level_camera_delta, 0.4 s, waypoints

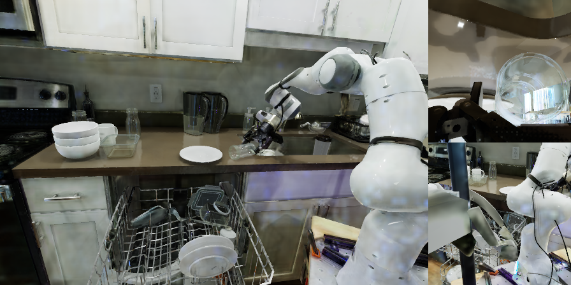R 188 359 952, -63 65 -43, 57 1 -82, 85. Camera 390, 2 33 94, 100 -6 0

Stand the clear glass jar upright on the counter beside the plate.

R484495484530501455501
